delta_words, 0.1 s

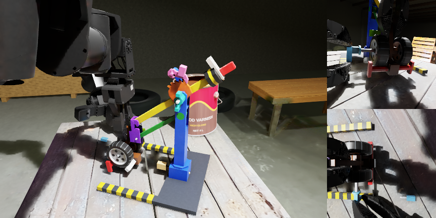R -108 361 605, 7 100 -1, 32 -1 95, 12. L -86 411 703, 64 17 -75, -19 98 6, 34. Camera 467, 0 41 91, 100 0 0

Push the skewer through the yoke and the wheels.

R right 0 close 12 L left 3 down 1 near 5 tipaway 0 close 34
